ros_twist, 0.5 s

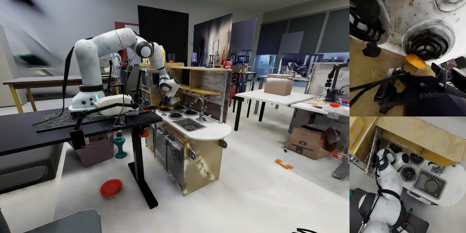R 602 282 41, -14 59 -79, -90 -41 -15, 83. Camera -20 -1099 480, 45 82 -34, 88 -48 0

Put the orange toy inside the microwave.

twist: {linear: {x: 0.000, y: 0.000, z: 0.000}, angular: {x: 0.00, y: 0.00, z: 0.01}}
gripper: {position: 0.083}
